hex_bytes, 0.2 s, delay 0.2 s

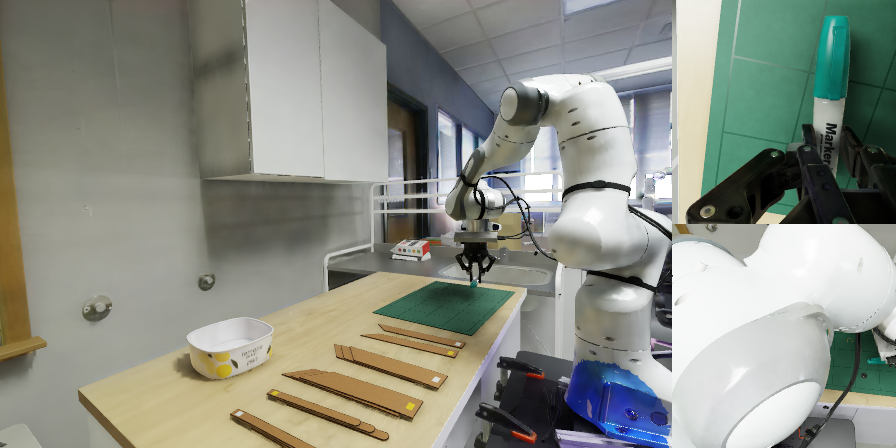R 490 297 1153, 0 100 -1, -87 0 49, 20. Camera 362, 0 7 100, 100 4 0

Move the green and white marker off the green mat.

800800800800800800FFF
